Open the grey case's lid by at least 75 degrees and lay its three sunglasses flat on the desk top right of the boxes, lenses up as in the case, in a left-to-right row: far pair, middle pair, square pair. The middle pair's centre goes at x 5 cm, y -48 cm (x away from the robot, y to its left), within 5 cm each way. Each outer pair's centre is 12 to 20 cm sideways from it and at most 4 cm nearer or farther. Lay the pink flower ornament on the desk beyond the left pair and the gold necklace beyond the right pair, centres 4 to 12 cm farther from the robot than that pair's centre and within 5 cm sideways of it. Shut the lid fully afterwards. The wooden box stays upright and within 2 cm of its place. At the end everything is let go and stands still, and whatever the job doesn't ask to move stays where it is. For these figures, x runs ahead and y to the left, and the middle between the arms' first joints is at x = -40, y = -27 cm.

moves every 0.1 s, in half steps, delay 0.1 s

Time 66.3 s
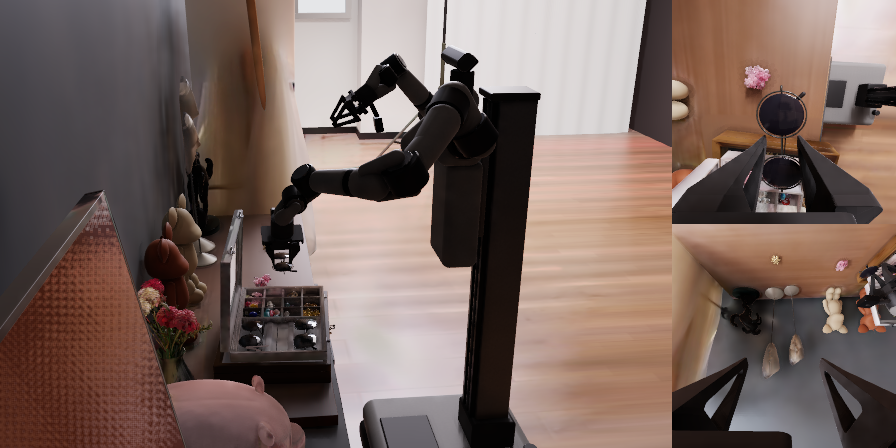C520 R494616762422562492508498400090e582632807 L463689677495596526599501516038e533612619

L502502583502500499500
L502500565
L502504558
L504506564
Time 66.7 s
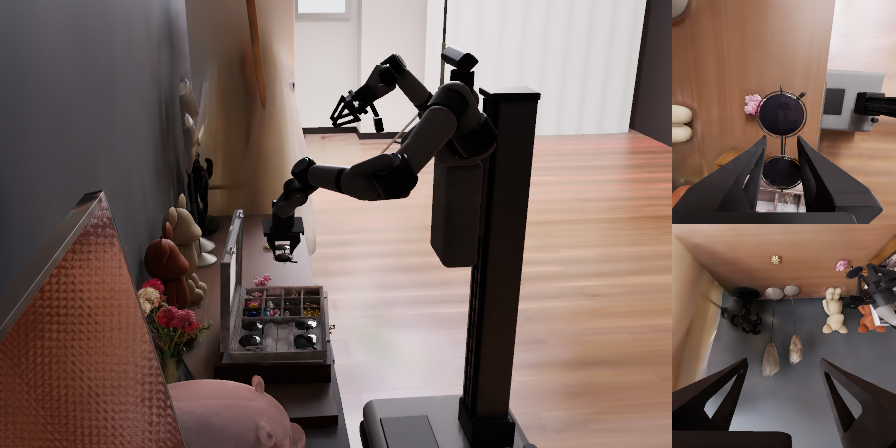C520 R494616762422562492508498400090e582632807 L462688690494596527599502516038e528615625

L506506582
L505502568
L503502562
L501506561
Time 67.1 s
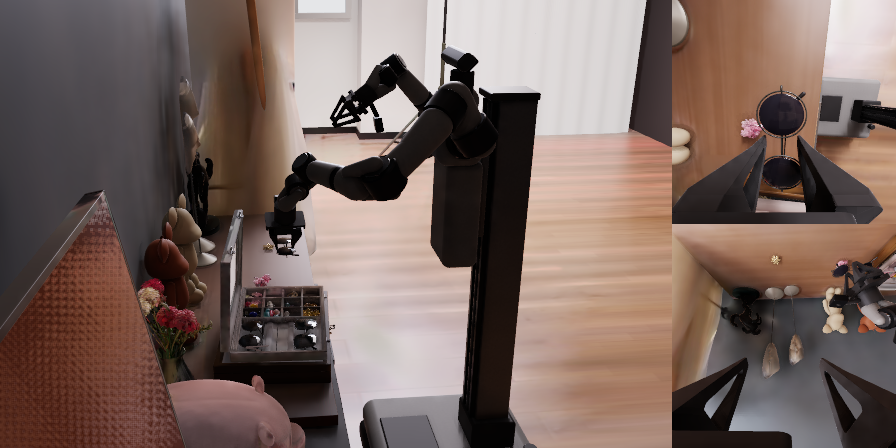C520 R494616762422562492508498400090e582632807 L463689703495596528599501516038e523618632

L503506579
L505502566
L503502562
L500506563
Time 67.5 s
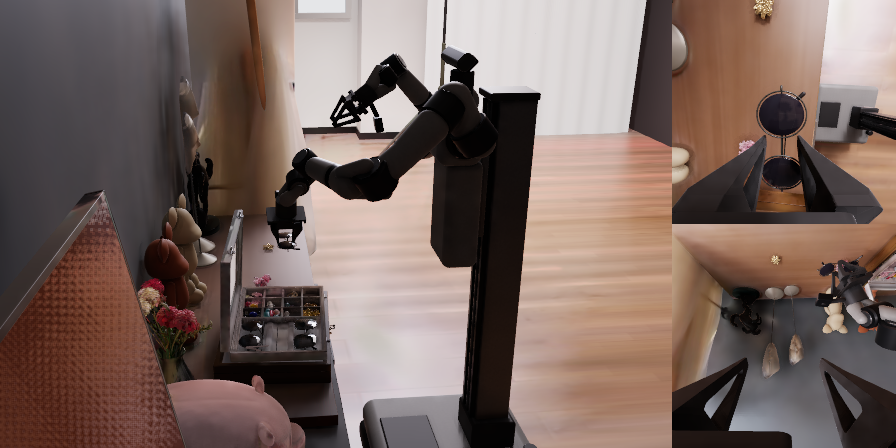C520 R494616762422562492508498400090e582632807 L463689714495596528599501516038e519621641

L503504581
L507498567
L505508561
L500522559497498499500
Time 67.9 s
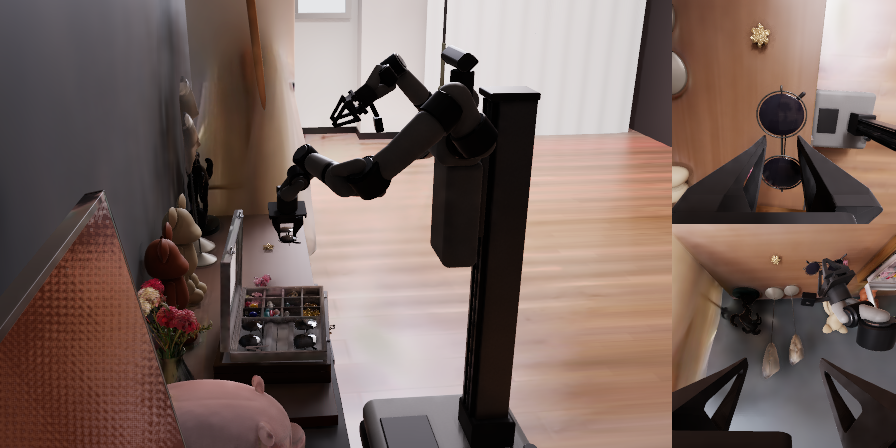C520 R494616762422562492508498400090e582632807 L463690727495596528599501516038e516624652

L505528572
L508538563
L505550536
L506548511
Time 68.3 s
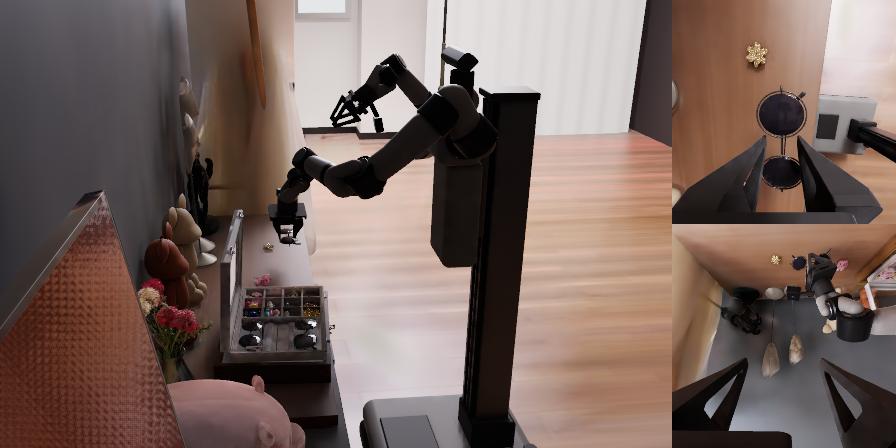C520 R494616762422562492508498400090e582632807 L463696737495596527599500517038e515627662

L503538503
L501530510
L501528510
L506528506
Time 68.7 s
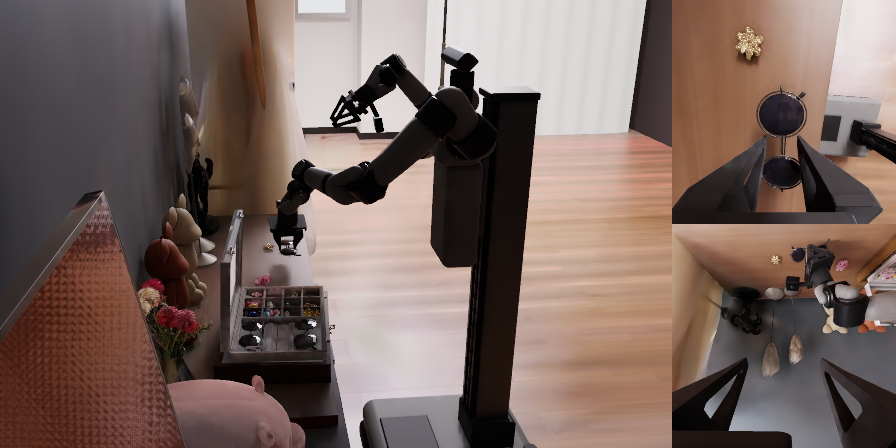C520 R494616762422562492508498400090e582632807 L462704737495596526598500518038e516631664

L504522505
L502514508
L502510506
L502510506
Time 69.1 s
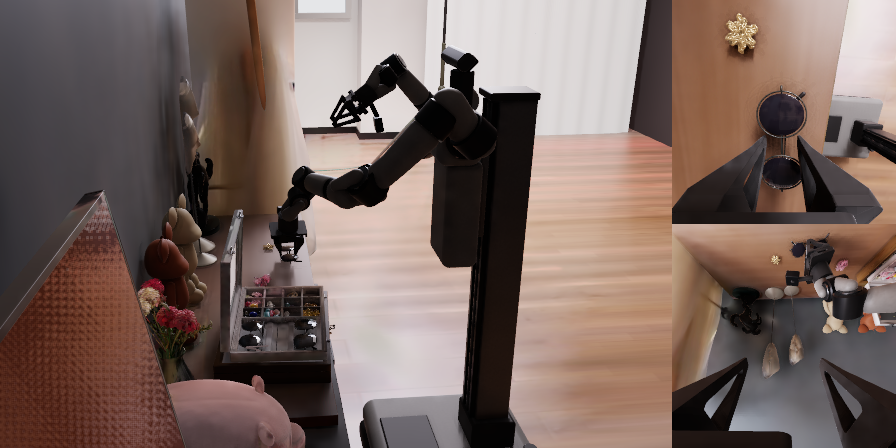C520 R494616762422562492508498400090e582632807 L463708737495596526598500518038e517632665

L502512506
L502512506
L502510508
L502508508
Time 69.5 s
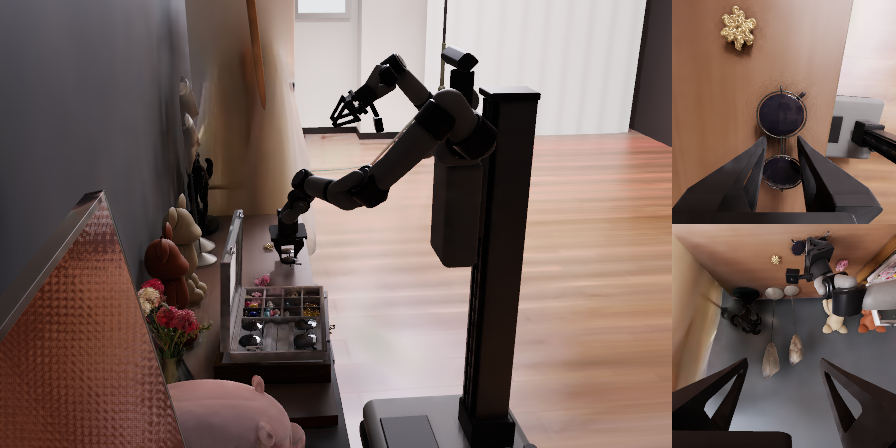C520 R494616762422562492508498400090e582632807 L463710737495596526598500518038e517633665

L502504506
L502502506
L501502504
L503502503
L503502503
L503502503
L503502503
hold
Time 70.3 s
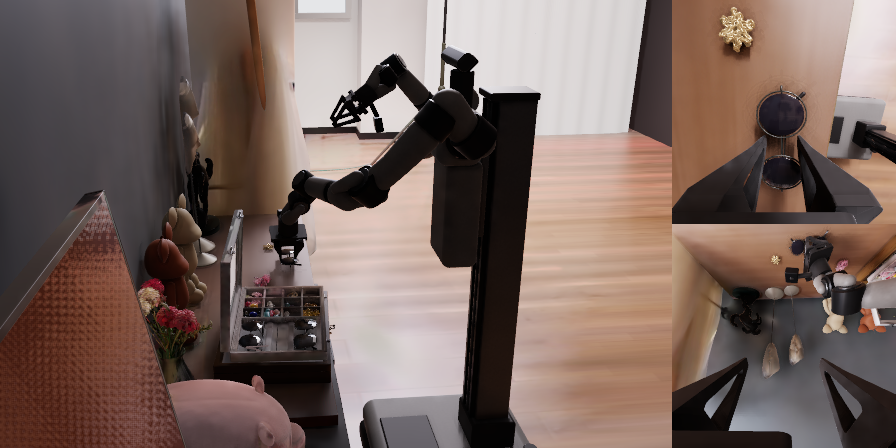C520 R494616762422562492508498400090e582632807 L463711738495596526598500517038e517634666

hold
hold
L502502499500500500518
L502502499500500500518
L500498500500500500513
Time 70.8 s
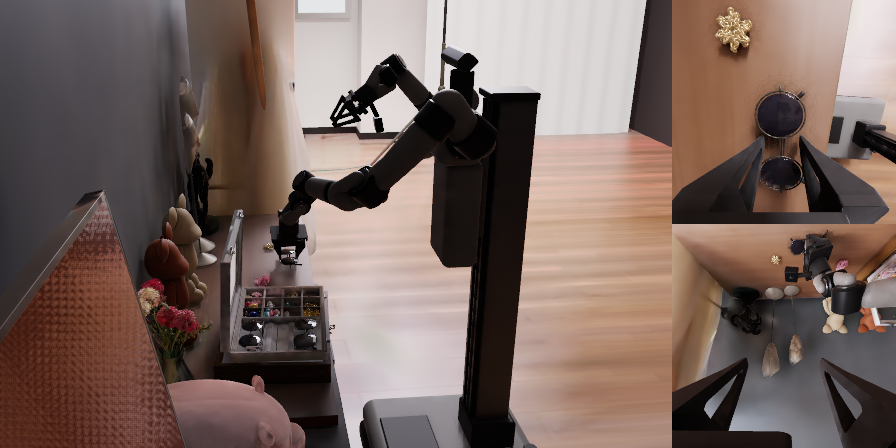C520 R494616762422562492508498400090e582632807 L463711738496596527599500517048e517634666

L494494500
L496496499
L497498499
hold
L499480496
L499464492
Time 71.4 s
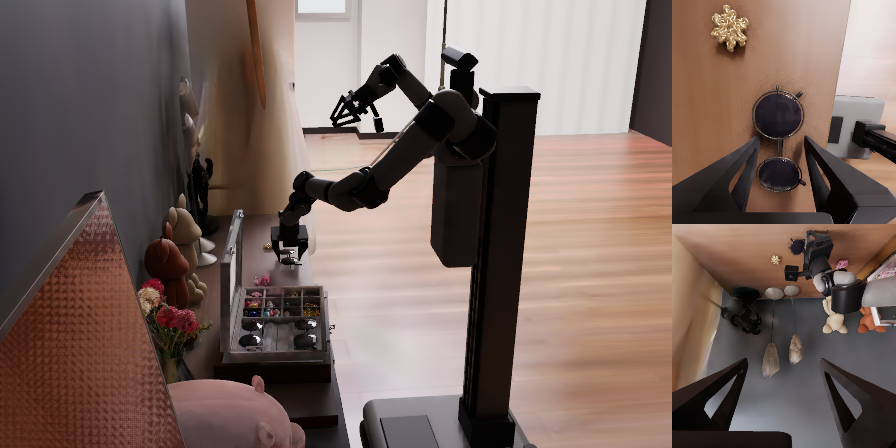C520 R494616762422562492508498400090e582632807 L463711738495596526599500517055e517634666

L501458485
L504462480
L505448452497498499500
L505432431496500501500
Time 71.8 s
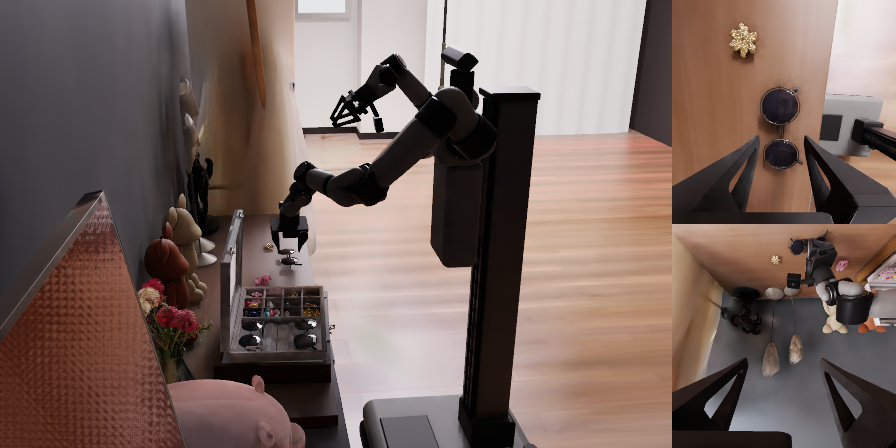C520 R494616762422562492508498400090e582632807 L464703736495596527599501516055e517630660

L499432408495500504500
L498442398495500504500
L497466400494498502500
L493484408494498502500
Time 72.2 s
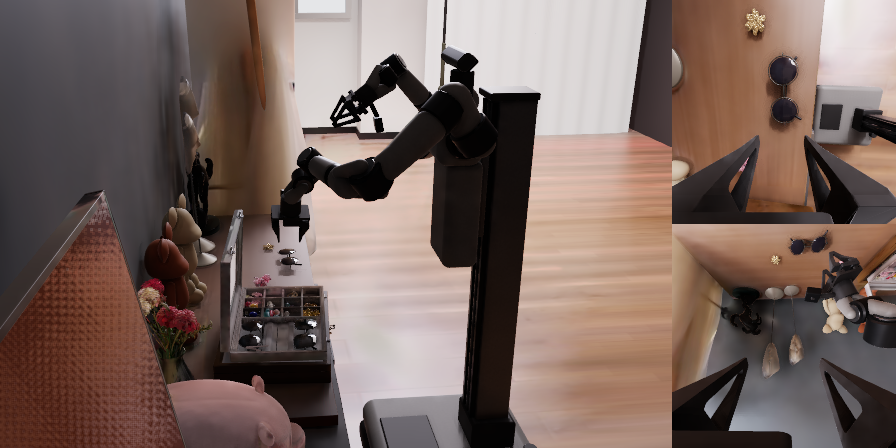C520 R494616762422562492508498400090e582632807 L465690720492597525599504514055e518623646

L497492419496500501500
L500496448
L497498446496500501500
L499500439
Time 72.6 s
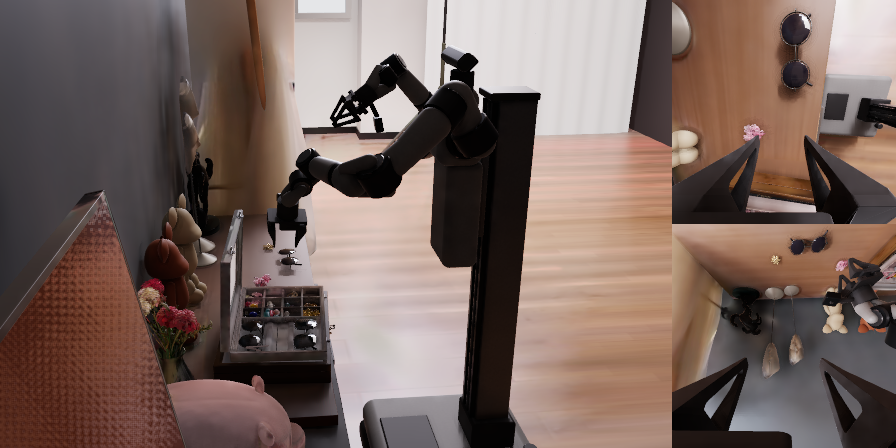C520 R494616762422562492508498400090e582632807 L463688706490597522599506515055e522618635

L497502419496502501500
L499506437
L500504441496500499500
L500500441496504501500
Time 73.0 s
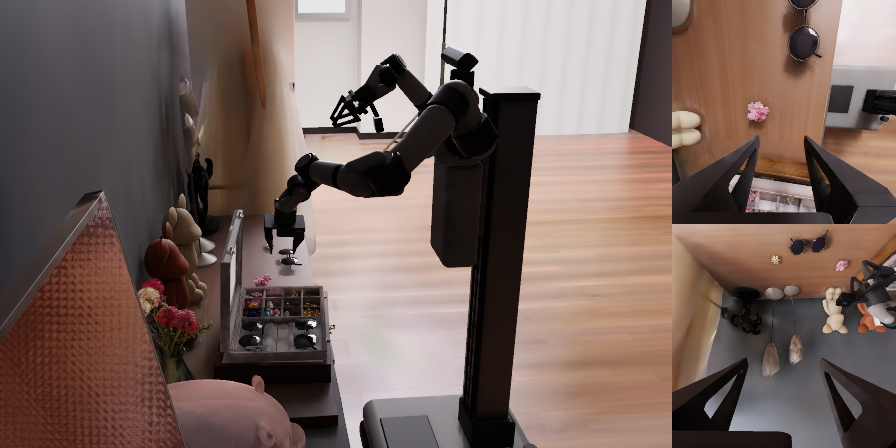C520 R494616762422562492508498400090e582632807 L462688694490597521599508514055e526614628

L495502420
L496504436
L498504442496500501500
L497500438
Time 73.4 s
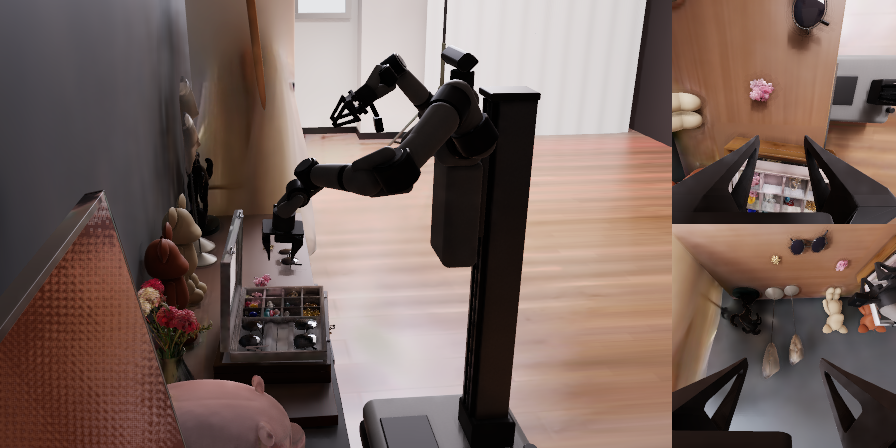C520 R494616762422562492508498400090e582632807 L461688683489597519599509512055e530611622

L497502419494502502500
L499502437
L498500444496500501500
L498502435496502501500
